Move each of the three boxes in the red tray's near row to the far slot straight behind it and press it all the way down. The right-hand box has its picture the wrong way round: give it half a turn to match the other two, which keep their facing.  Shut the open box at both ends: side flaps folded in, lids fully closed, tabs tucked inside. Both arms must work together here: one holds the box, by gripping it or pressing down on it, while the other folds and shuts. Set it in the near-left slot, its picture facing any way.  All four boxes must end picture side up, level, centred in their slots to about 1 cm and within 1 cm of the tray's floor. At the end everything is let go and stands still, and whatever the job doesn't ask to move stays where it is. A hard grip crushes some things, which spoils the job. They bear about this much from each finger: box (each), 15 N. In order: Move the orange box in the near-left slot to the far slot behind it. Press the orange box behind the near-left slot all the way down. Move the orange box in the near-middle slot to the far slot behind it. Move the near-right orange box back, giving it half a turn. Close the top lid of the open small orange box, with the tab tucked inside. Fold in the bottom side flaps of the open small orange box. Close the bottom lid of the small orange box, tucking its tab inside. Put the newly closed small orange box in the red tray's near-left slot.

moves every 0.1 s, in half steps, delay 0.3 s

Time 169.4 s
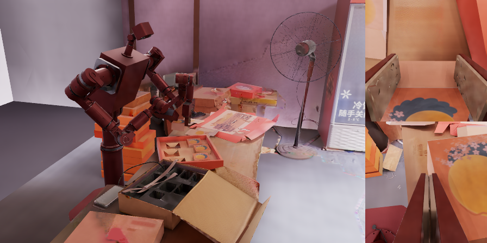C519 R485677748532567567590501456000e420666655 L508679741494600502472500404045e498652792

R498500475500492500500 L496500482500494500500
R497502469500492500500 L494498479500492500500
R497500469500494500500e492506490 L494500479500492500500e511486496
R497500469500494500500e489506493 L494500479498494501500e516484498
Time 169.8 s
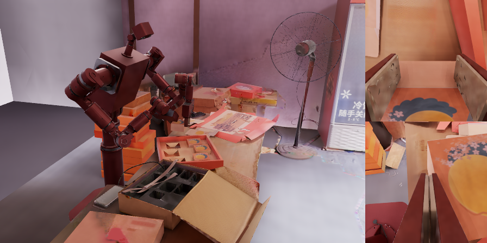C519 R484676743529567569592501460000e420667652 L507679738494600501476500403045e500650792

R500500481 L497498486
R500502481500496500500 L495500487500496500500
R497500474500494500500 L493500481500492500500
R497500469500492500500 L494500479500492500500
